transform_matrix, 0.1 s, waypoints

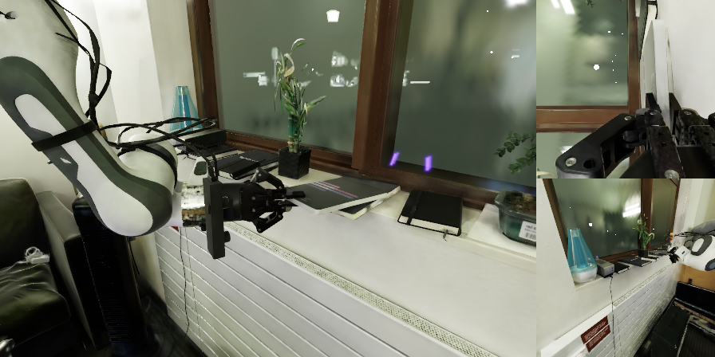R 615 -173 27, 77 -64 -4, -4 0 -100, 12. Camera 191 -484 264, 69 63 -35, 67 -74 -2
matrix: -0.639 -0.042 0.768 0.615 -0.769 0.004 -0.639 -0.173 0.024 -0.999 -0.035 0.027; gripper: 0.012

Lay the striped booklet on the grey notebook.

matrix: -0.646 -0.001 0.764 0.621 -0.764 0.001 -0.646 -0.179 0.000 -1.000 -0.001 0.017; gripper: 0.000
